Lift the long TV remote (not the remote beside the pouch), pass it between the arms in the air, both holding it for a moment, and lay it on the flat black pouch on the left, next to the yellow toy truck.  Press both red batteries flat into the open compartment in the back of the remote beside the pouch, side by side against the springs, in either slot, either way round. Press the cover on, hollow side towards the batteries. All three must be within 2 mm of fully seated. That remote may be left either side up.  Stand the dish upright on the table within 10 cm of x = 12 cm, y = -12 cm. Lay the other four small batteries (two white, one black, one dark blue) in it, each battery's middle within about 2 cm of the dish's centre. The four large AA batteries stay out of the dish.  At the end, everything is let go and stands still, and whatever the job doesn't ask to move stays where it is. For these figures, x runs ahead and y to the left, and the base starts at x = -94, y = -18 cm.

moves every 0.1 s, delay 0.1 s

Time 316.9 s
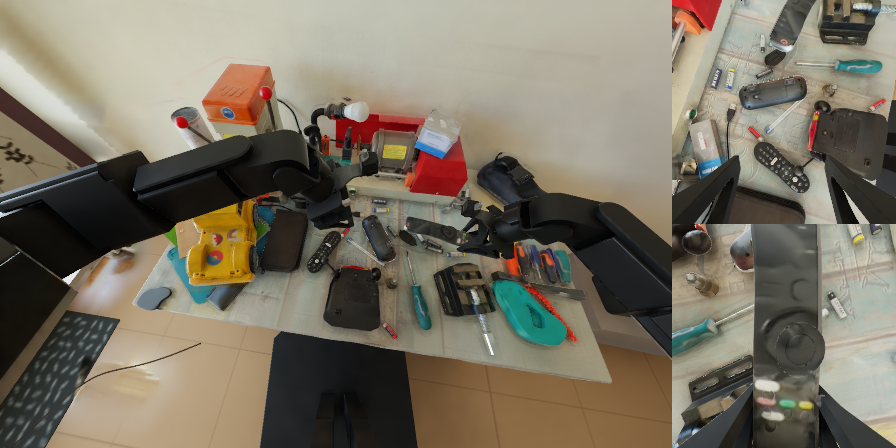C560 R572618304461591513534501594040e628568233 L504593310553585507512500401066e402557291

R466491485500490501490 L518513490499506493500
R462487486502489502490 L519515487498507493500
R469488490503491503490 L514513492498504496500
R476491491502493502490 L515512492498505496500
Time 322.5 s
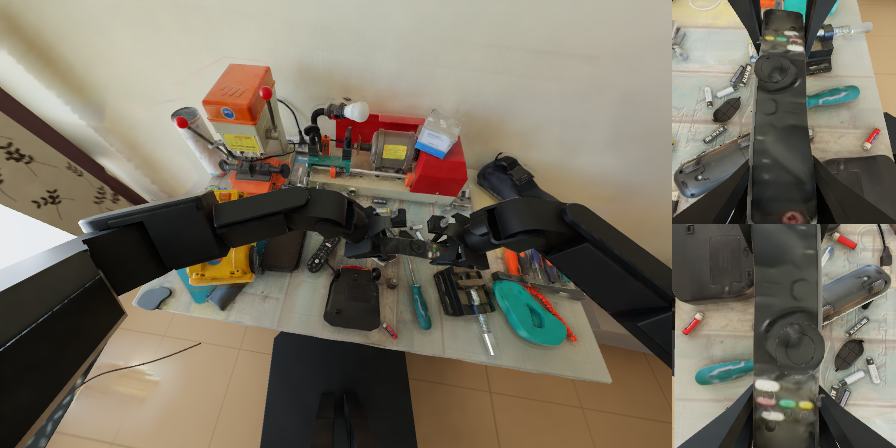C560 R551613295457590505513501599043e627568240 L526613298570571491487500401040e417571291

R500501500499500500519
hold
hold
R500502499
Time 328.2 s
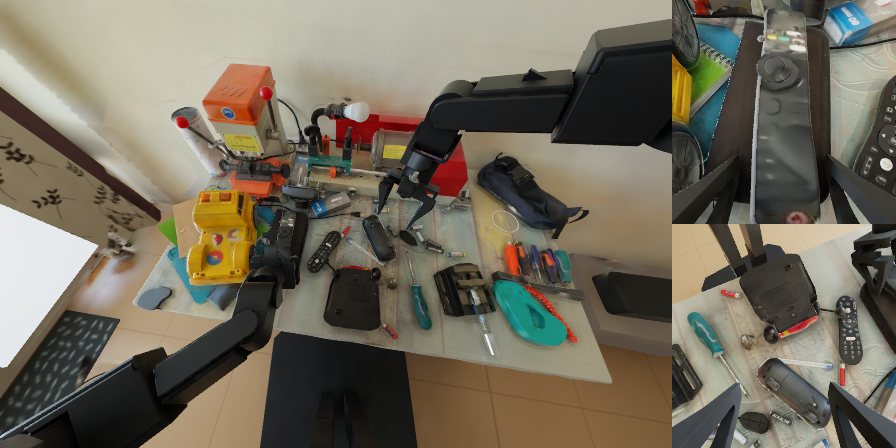C560 R529601310469581451416501554065e594518305 L462639303502570571600499497066e402595227

hold
L500486500
L500472500
L503456505503503500500
L506450509504505499500
L506457512505505498500
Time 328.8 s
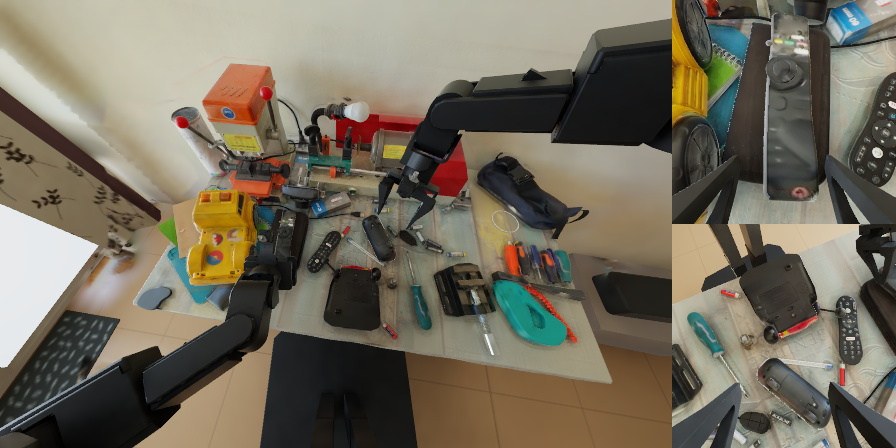C560 R529601310469581451416501554065e594518305 L461632301501573568600501497066e400593229

L506467511505511498500
Re497494501 L505475507503517499500
R490507500e489500505 L501474509504518500500
R482514500 L502472511504518500500e474475512
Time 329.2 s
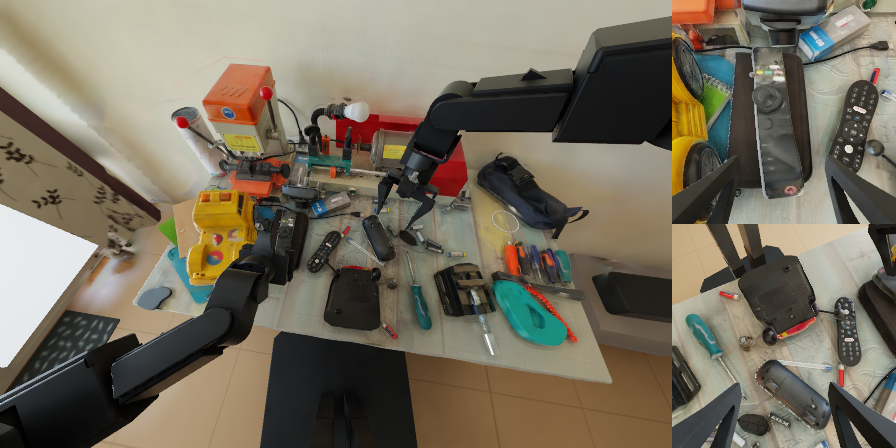C560 R528602310469582451416500554065e592518306 L463624303514573567598499480066e393587233

R472520498 L504474510504516499500
R470525496 L501476511504513499500
R472524497 L500479510504511500500
R470522499 L501478511504511500500
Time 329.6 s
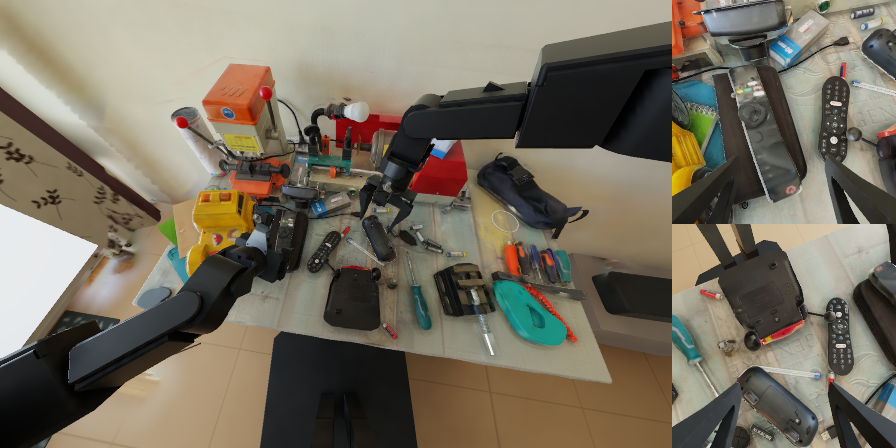C560 R518608310470582452415501553065e584522310 L464619304529573562591499459066e385579237

R470523500 L504479509503513500500
R470523499 L501478510504512500500
R470524498 L501479510504512500500
R470524499 L502480509504512500500
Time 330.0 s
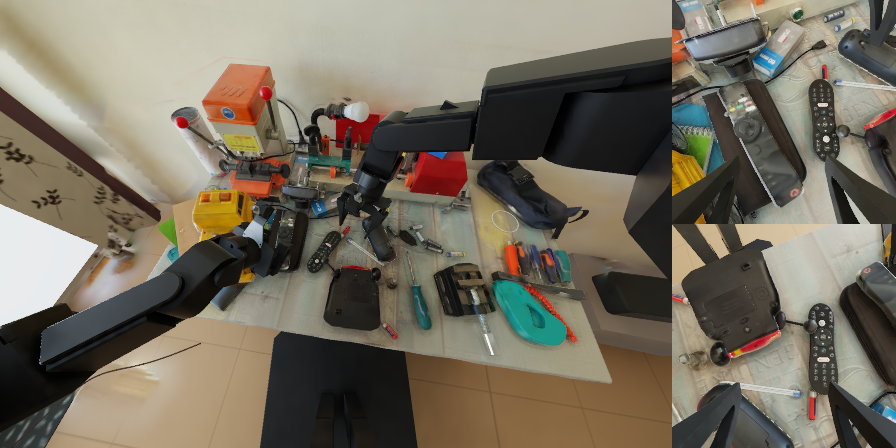C560 R507616311470582452415501553065e572529312 L466615305540572556582498443066e380572241

R471524499 L501481510503511500500
R474527498 L499482509503511501500
R477529497 L498484511503511501500
R481530497 L497487511502510501500
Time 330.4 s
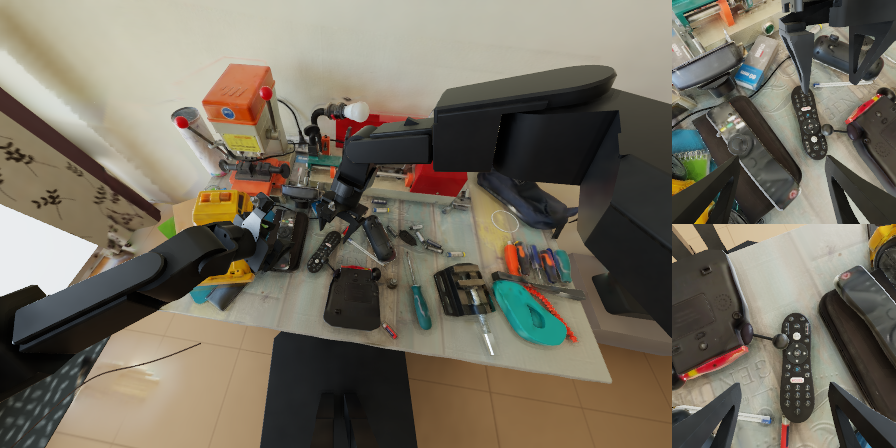C560 R495624311469582452415500553065e561536313 L468609305551571548570497429066e377566244

R490521497 L495490511503505502500
R495519497 L496490510503506501500
R498520498 L499489508502509501500
R497523494 L495488512503508502500
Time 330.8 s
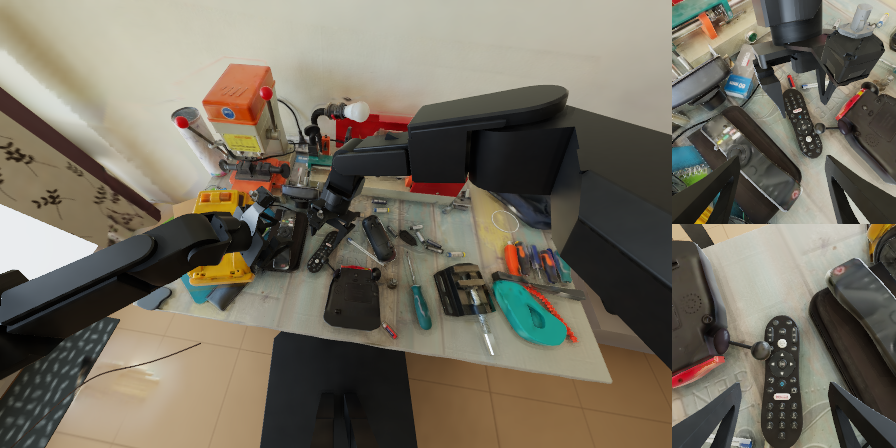C560 R490631311469582452416500554065e554541313 L469606306558570542561498420066e375562247

R496519493e494518495 L496491509502507501500
R499512496 L497492508501507501500
R499506497498502501500 L498490509502508501500
R500503498 L498489510502508502500
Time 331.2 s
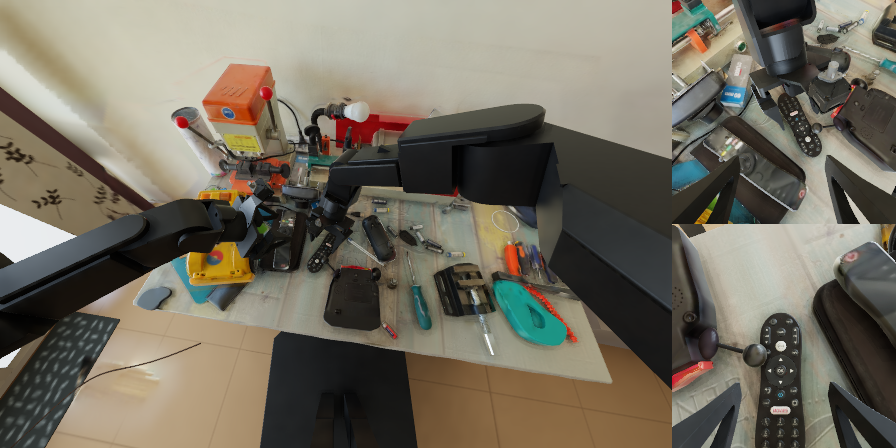C560 R489636310470582452415500553065e552545312 L469603308562570535550498414066e374558250

R500503498 L497492508502507502500
R500503498 L498492508502507501500
R500503498 L497492506501508501500
R501503498 L496493508502504502500
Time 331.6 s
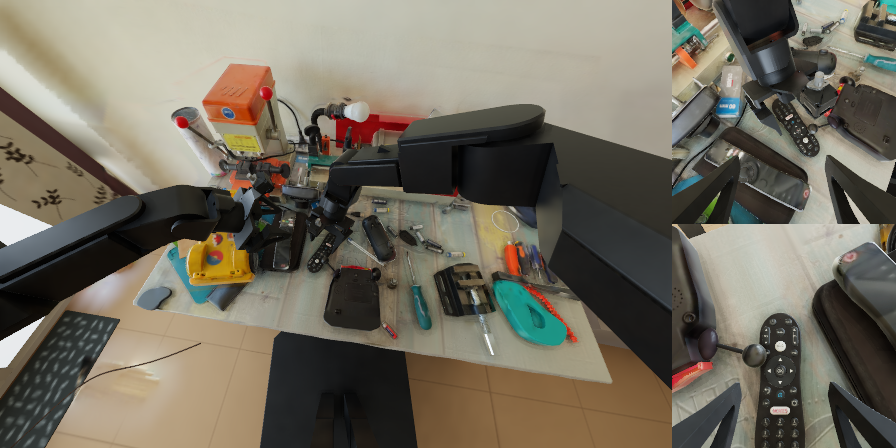C560 R489636310469582451416500554065e552545312 L470600309567570527539499408066e374556253

R501502498 L495496508
L498498503
L498498503
L498498503
